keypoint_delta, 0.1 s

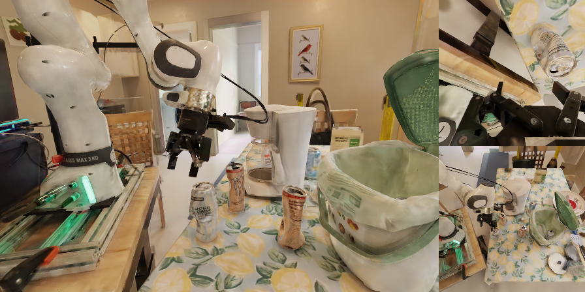R -110 210 535, -27 92 -29, 73 0 -68, 88. Camera 384, -1 25 97, 100 5 0

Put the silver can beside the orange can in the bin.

R521498490500499499500500500
